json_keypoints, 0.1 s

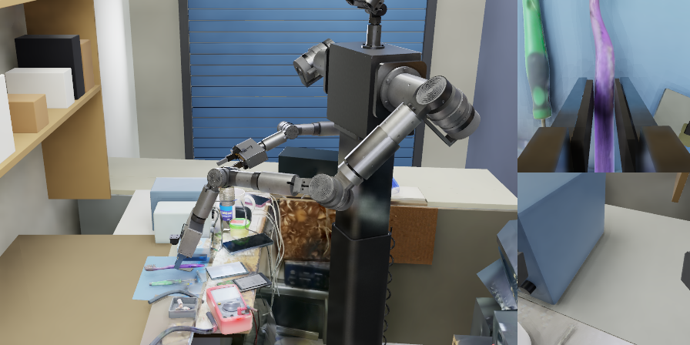R 369 -418 153, 93 1 -37, 2 -100 2, 80. L 664 75 46, 38 -14 -91, -34 -94 0, 10. Camera 990 1676 927, -32 -88 -34, -94 34 0
{"right": {"points": [257.7, -419.2, 197.0, 368.5, -368.5, 151.9, 370.2, -468.4, 154.4]}, "left": {"points": [618.0, 91.4, 155.7, 659.0, 60.5, 46.2, 669.1, 88.8, 46.2]}}

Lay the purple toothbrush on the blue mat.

{"right": {"points": [258.6, -419.2, 198.8, 369.5, -368.5, 153.9, 371.1, -468.4, 156.3]}, "left": {"points": [626.1, 90.0, 158.6, 671.5, 64.2, 49.9, 678.5, 87.4, 50.0]}}
